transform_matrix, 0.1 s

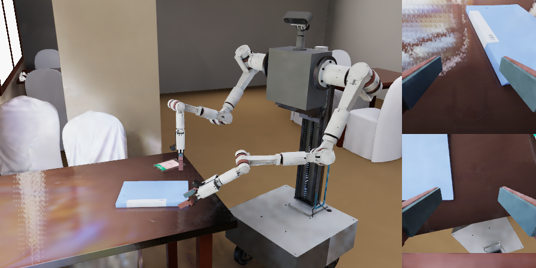R 638 -223 63, 3 4 -100, -56 -83 -5, 78. L 824 61 60, 53 -62 -58, -75 -66 1, 78. Base. Camera 1575 1204 864, -56 -75 -34, -80 60 0
right matrix: 0.831 -0.555 0.034 0.638 -0.556 -0.830 0.039 -0.223 0.006 -0.051 -0.999 0.063; gripper: 0.078
left matrix: 0.381 -0.755 0.533 0.824 -0.432 -0.656 -0.619 0.061 0.817 0.006 -0.576 0.060; gripper: 0.078
base: 0.000 0.000 0.000

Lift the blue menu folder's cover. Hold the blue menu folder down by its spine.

right matrix: 0.832 -0.554 0.024 0.643 -0.555 -0.831 0.034 -0.201 0.001 -0.042 -0.999 0.066
left matrix: 0.382 -0.755 0.533 0.824 -0.432 -0.656 -0.619 0.061 0.817 0.006 -0.576 0.060
